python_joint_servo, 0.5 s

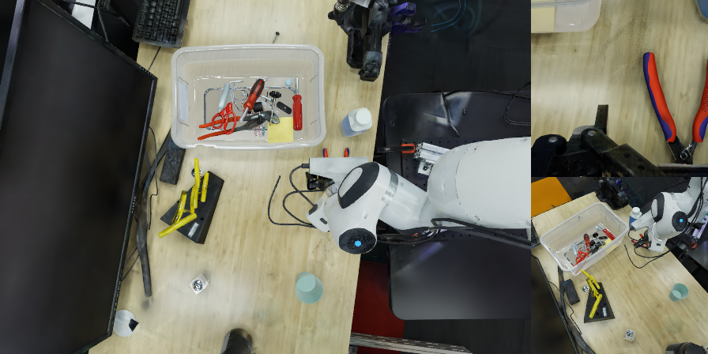R joints -6 11 6 -152 -63 148 -32, 370 -63 64, 0 -47 -88, -100 2 0, 80. Camera 544 3 1029, 0 -5 -100, -100 2 -1
arm.servo_j([-0.110, 0.194, 0.101, -2.661, -1.097, 2.576, -0.566])
arm.gripper.move(0.080)

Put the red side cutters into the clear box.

arm.servo_j([-0.098, 0.304, 0.065, -2.672, -1.302, 2.625, -0.353])
arm.gripper.move(0.079)
